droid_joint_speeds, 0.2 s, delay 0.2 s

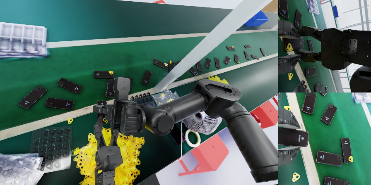R joints -76 -25 97 -112 -134 -22 -76, 457 39 85, 45 11 -89, -21 -95 -23, 48. L joints 27 20 -25 -137 -7 24 10, 398 45 103, 93 -30 -23, -34 -92 -18, 42. Camera 297 162 691, 26 -46 -85, -38 -86 34

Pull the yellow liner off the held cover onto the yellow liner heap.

[0.00, 0.00, 0.00, 0.00, 0.00, 0.00, 0.00, 0.97, 0.02, 0.01, 0.00, 0.05, 0.00, -0.08, 0.01, 0.61]
